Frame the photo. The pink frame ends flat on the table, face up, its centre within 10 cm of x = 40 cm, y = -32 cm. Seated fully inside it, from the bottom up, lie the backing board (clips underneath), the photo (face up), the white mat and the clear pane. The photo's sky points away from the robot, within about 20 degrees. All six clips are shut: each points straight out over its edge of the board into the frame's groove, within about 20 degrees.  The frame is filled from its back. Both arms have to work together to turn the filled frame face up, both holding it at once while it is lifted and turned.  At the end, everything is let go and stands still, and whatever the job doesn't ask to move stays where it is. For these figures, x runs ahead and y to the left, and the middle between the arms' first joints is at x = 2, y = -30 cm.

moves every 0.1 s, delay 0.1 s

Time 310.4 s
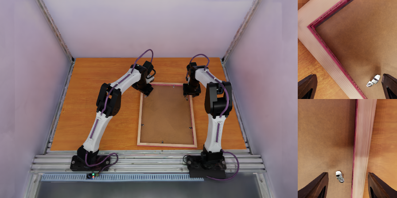C560 R566736392500600499600500496046 L492738400507599510582500442078

R503511493 L502509500
R503509493 L502506500
R504508493 L502505499
R504508493 L502505499
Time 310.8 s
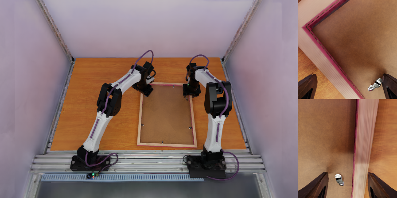C560 R566737392500600500600500496046 L492739400507599510581500442078

R504508492 L502505499
R503507493 L502505499
R503504496 L502504499
R502501500 L502504499
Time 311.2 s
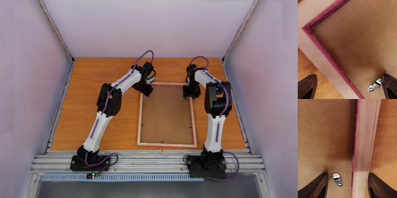C560 R566739390501600498600499496046 L492739401507599510581500442078

R502501500 L502504499
R502501500 L501504499
L502504499
L501504499
